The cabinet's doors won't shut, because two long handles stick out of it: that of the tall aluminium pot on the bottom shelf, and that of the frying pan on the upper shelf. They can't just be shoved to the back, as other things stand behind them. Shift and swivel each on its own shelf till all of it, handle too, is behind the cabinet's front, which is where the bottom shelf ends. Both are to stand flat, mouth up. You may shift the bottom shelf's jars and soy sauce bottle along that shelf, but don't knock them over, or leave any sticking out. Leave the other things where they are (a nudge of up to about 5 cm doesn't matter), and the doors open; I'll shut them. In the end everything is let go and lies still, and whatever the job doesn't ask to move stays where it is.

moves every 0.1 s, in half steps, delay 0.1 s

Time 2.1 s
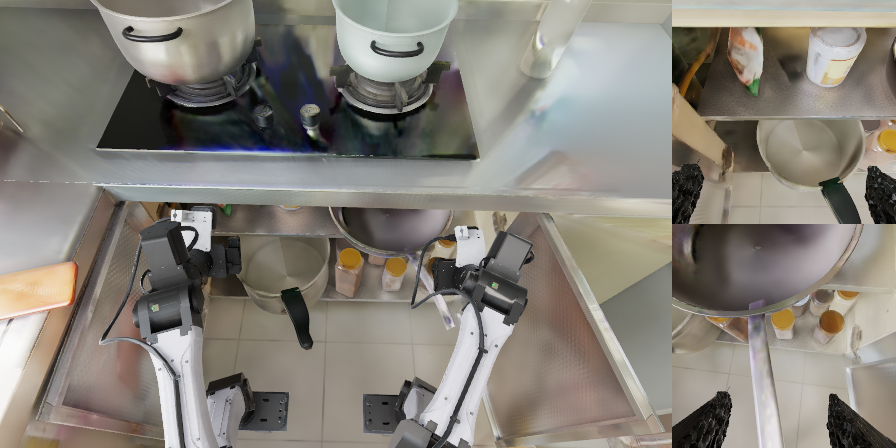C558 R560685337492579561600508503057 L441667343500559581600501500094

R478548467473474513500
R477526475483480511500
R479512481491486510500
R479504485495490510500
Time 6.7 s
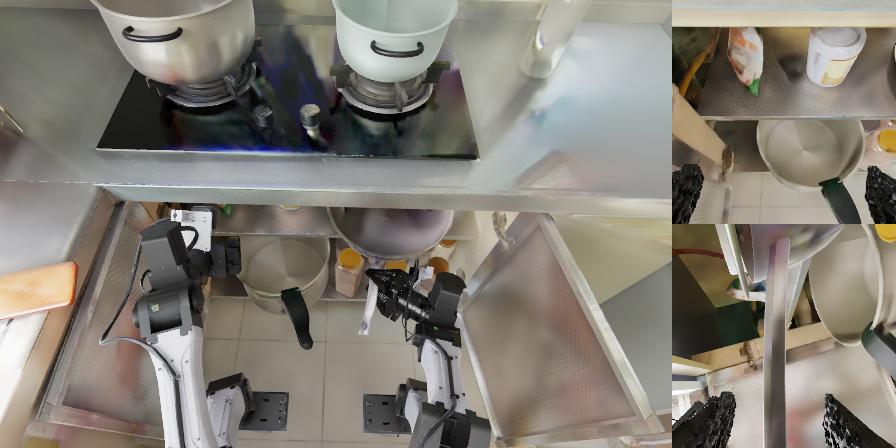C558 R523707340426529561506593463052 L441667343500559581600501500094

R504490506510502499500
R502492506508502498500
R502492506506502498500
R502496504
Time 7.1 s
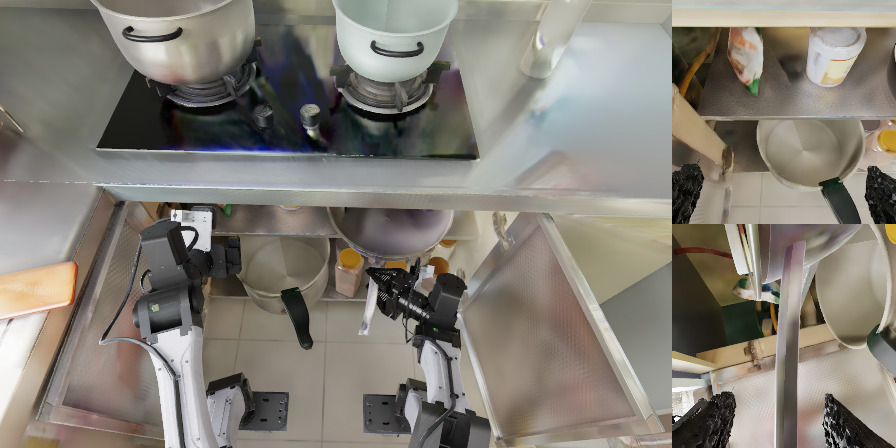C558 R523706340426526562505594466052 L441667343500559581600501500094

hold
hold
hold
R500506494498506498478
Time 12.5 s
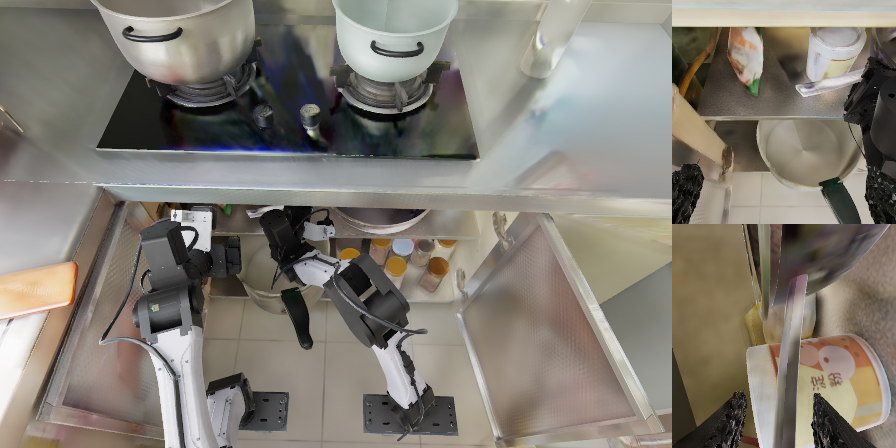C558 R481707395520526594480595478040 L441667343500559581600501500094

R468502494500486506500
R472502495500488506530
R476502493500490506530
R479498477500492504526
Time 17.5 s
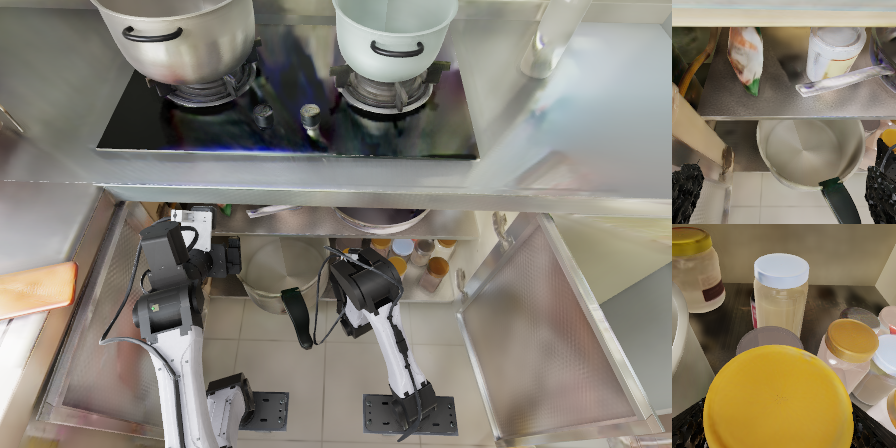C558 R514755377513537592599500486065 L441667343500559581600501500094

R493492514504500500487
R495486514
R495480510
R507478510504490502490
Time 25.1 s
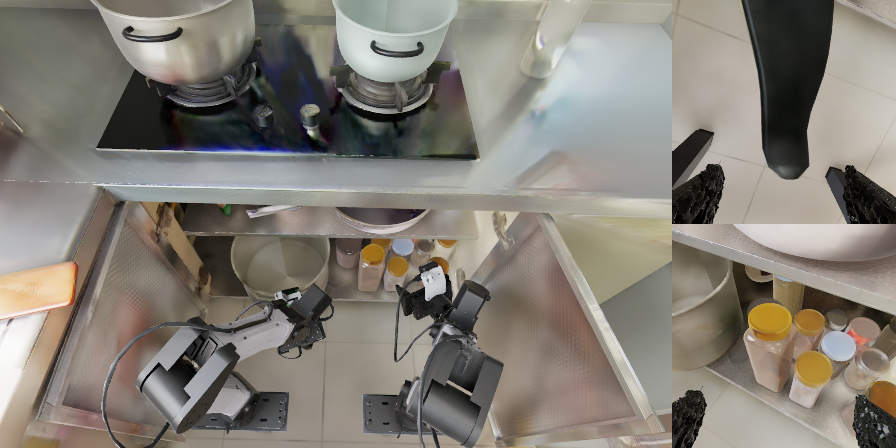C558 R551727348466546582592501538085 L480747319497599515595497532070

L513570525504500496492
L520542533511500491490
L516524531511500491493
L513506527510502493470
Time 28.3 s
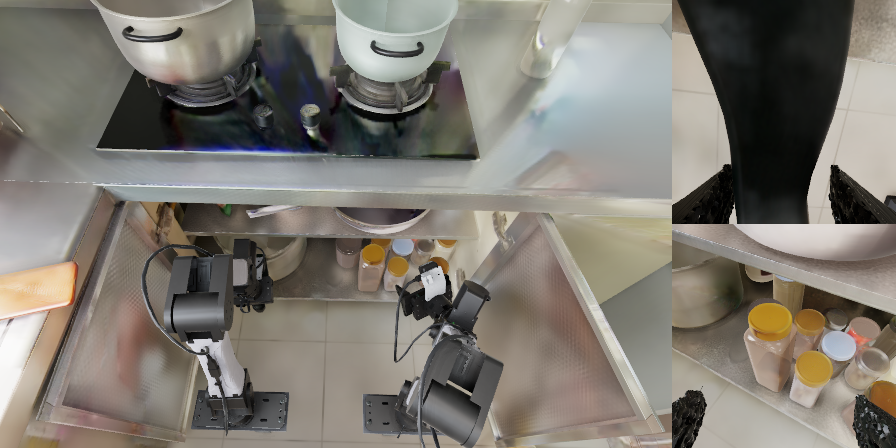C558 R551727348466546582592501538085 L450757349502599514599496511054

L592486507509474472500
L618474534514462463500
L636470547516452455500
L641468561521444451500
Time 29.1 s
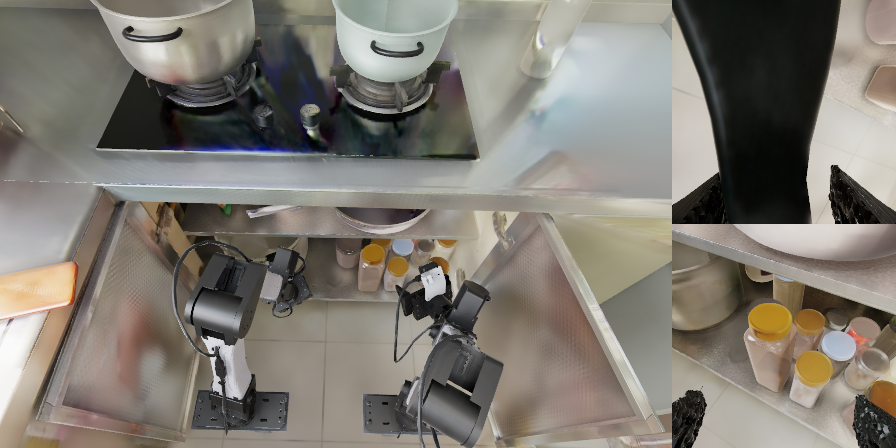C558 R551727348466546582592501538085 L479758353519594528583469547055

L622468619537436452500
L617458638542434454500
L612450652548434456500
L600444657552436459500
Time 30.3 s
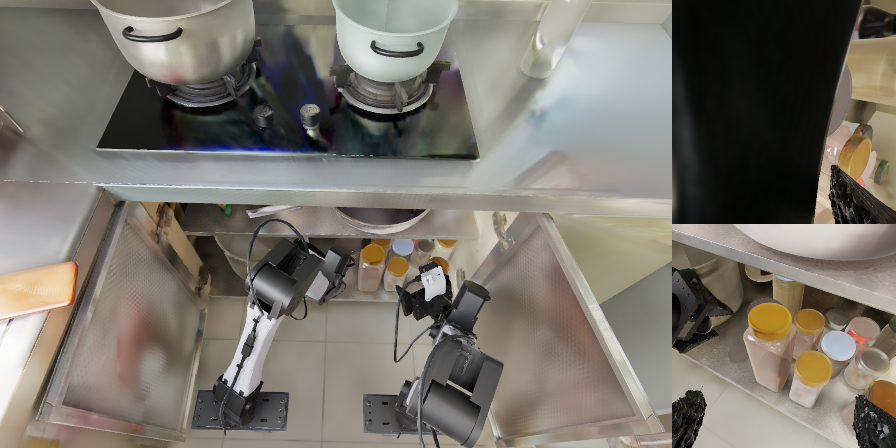C558 R551727348466546582592501538085 L504762377519576562536436568055

L519448551524492491500
L520448547522494491500
L516452541520496491500
L512460531518496493500
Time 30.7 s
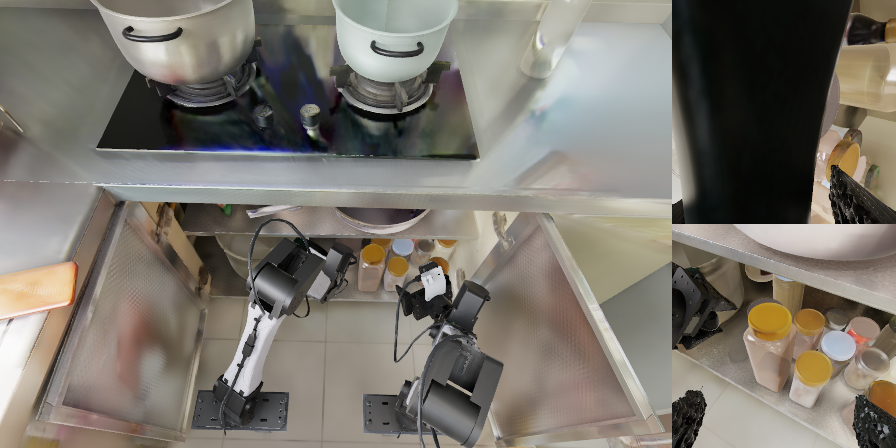C558 R551727348466546582592501538085 L505760380518574565534433566055

L511468521512498495500
L507478512508500496500
L506486506
L506488504
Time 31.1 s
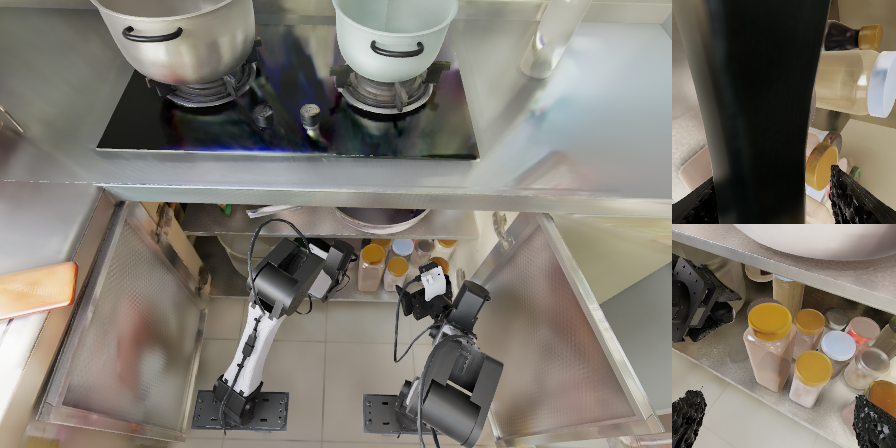C558 R551727348466546582592501538085 L506757382518570570531429563055

L504490502
L504492502
L504492502
L502488494502502498517
L499484488502502498517
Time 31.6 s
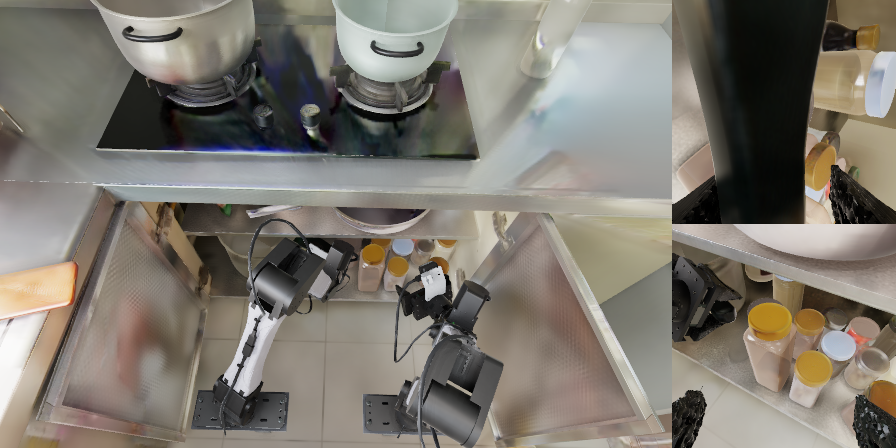C558 R551727348466546582592501538085 L506757383518569570531428562059

L490482463498502500509
L481482441
L471470412494502502500
L465468396494502504500
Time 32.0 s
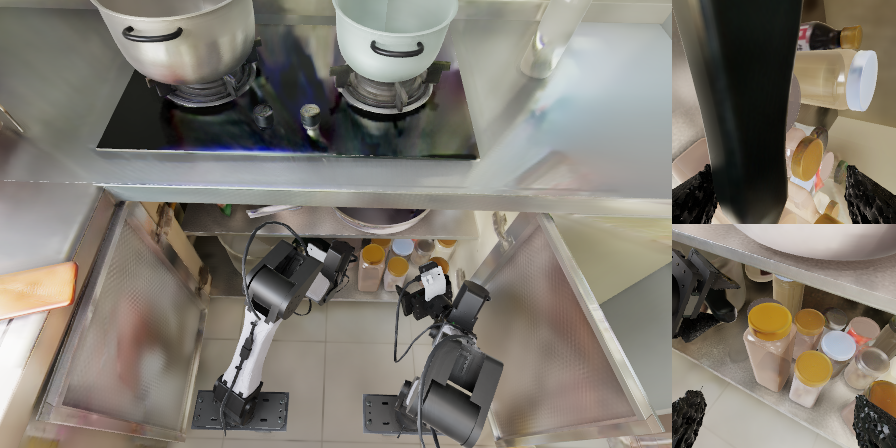C558 R551727348466546582592501538085 L505750379520566573530425559072

L454466385489504511500
L439486373479508523500
L421502360470510534500
L410516345462514546500
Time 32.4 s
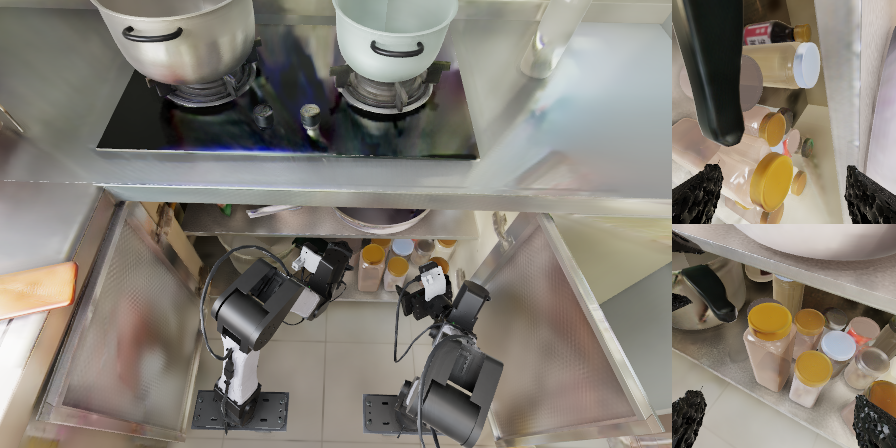C558 R551727348466546582592501538085 L503733369524557579528418550072

L406532339457516552500
L404548339453518558500
L409574355451514558500
L415592369449512555500
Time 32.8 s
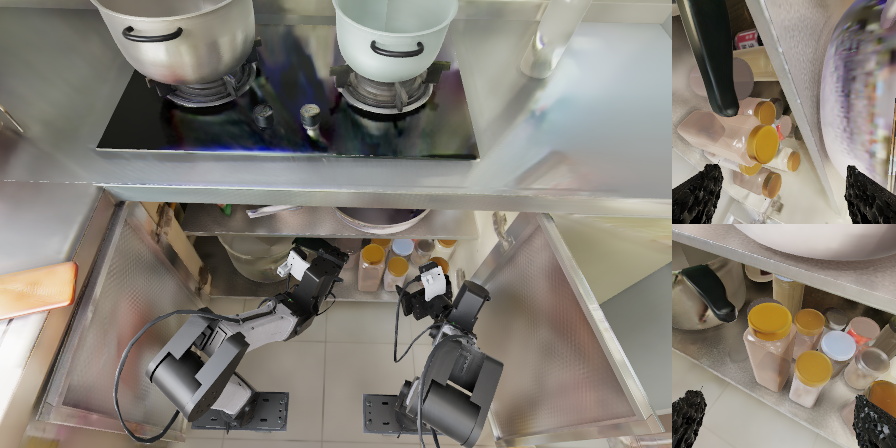C558 R551727348466546582592501538085 L496714354525556579537419546072

L425614394449508551500
L434624412452506546500
L444622427456504540500
L450614431460504536500
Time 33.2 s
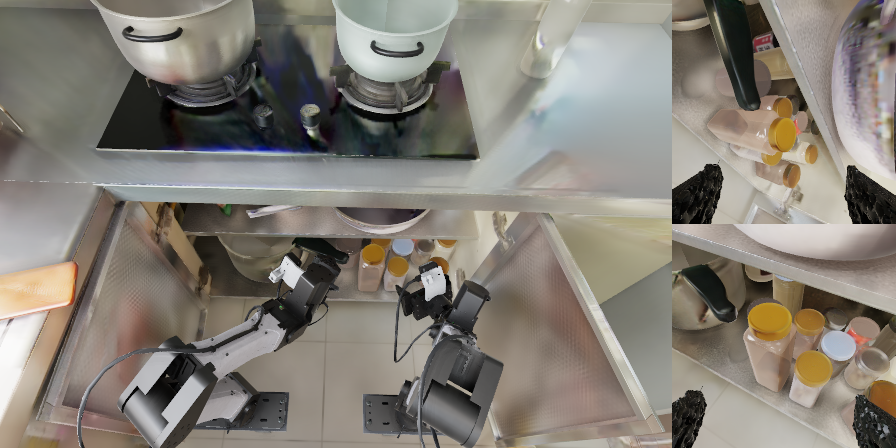C558 R551727348466546582592501538085 L493715349522562575544425549072

L453606435462504532500
L453604437464504532500
L457592446466502528500
L468570458473502523500
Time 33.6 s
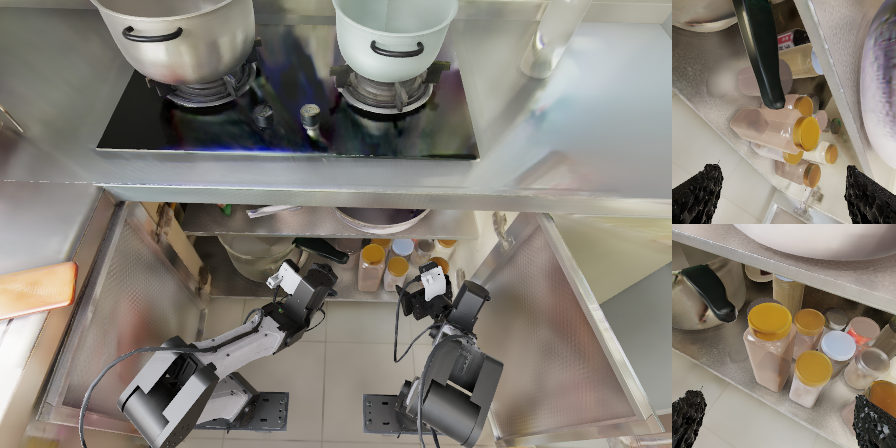C558 R551727348466546582592501538085 L491721346519567572548430553072

L478548469479502517500
L483534475483502513500
L487524481487502509500
L493518486492502506500
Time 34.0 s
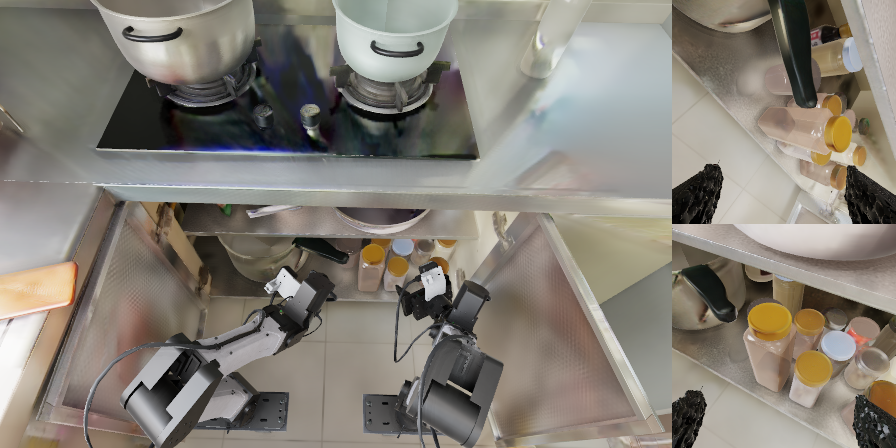C558 R551727348466546582592501538085 L488726342513574566554439558072

L496510492494500502500
L500504496
hold
L504498500
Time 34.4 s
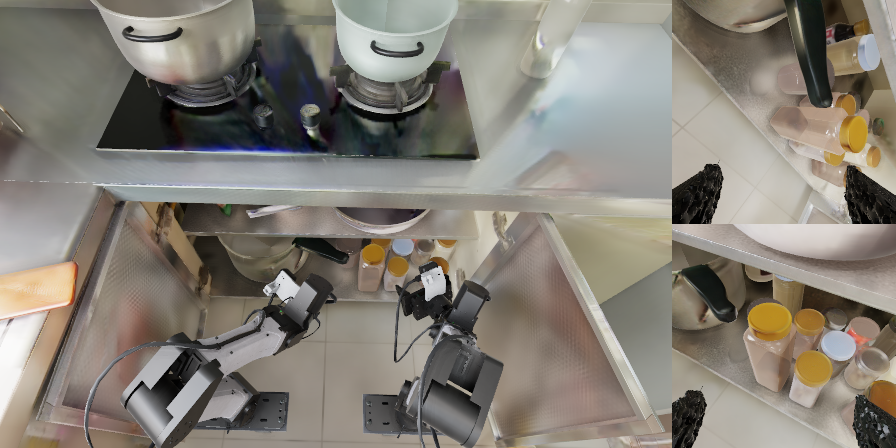C558 R551727348466546582592501538085 L487728341512576564555442559072

L506496502
L504496502
L504496502
L504496502
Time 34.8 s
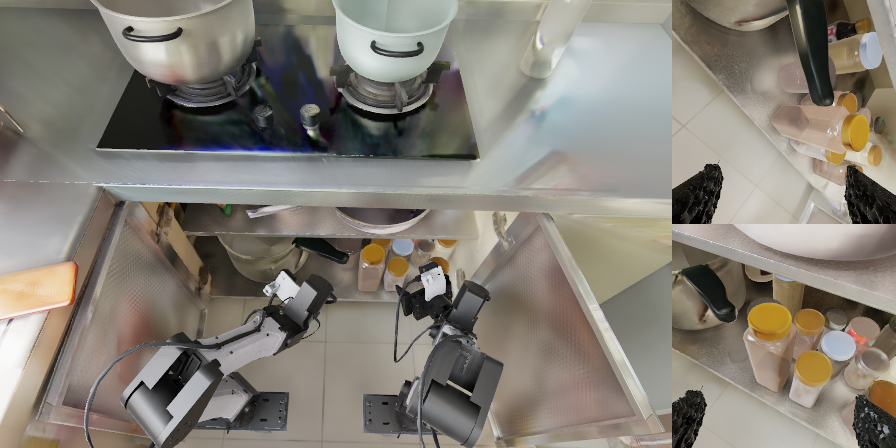C558 R551727348466546582592501538085 L487728341512576563555442560072

L502496504
L502496504
L502496504
L502496504
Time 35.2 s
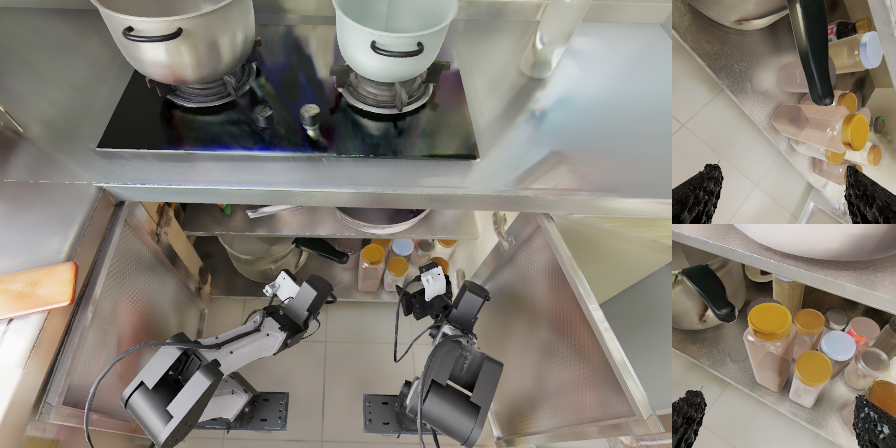C558 R551727348466546582592501538085 L488728341512576563555442560072

L502496504
L502496504
L502496504
L502496504
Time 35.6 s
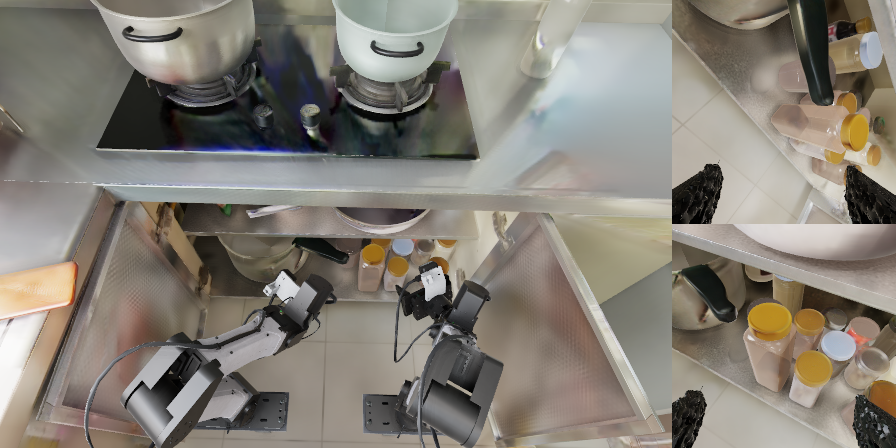C558 R551727348466546582592501538085 L488728341512576563555442560072

L502496502
L502496502
L502496502
L502496504
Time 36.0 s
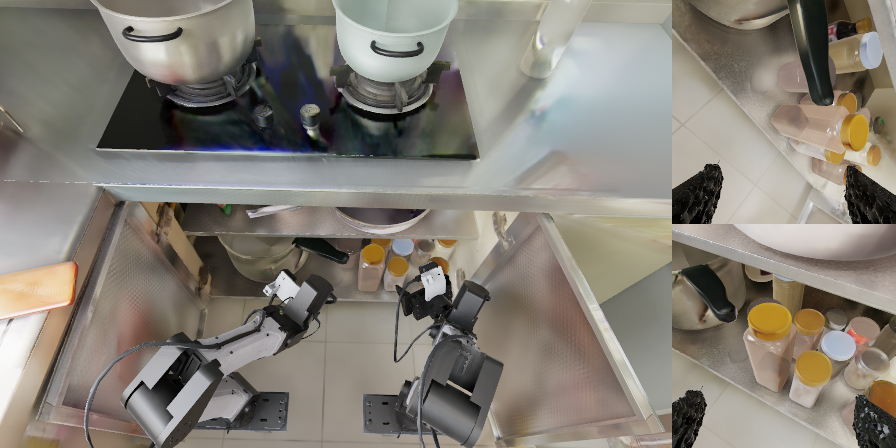C558 R551727348466546582592501538085 L488728341512576563555442560072

L502496502
L502496502
L502496502
done
